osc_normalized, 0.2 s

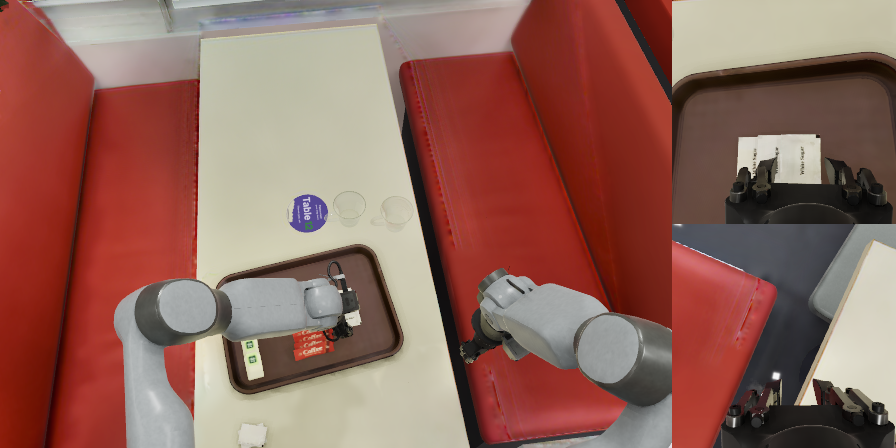R 431 -280 95, 0 0 -100, -55 84 0, 35. L 538 0 21, 29 -23 -93, -94 -28 -22, 54. Camera 61 -6 1308, 50 3 -87, 4 -100 -1

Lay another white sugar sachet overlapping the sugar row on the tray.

[0.000, 0.000, 0.000, 0.000, 0.000, 0.000, 0.20, -0.006, 0.009, 0.157, 0.055, 0.034, -0.055, -0.22]
